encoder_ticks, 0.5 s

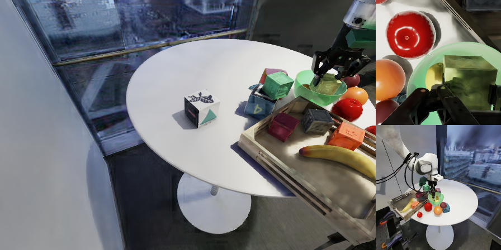R joints -12 16 6 -129 -3 145 32, 536 -57 94, -1 1 -100, 58 81 0, 46. Camera 281 542 406, 62 -30 -72, -43 -90 2
1907,2229,2119,577,2016,3693,2415,46

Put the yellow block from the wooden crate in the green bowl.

1907,2229,2119,577,2016,3693,2415,74
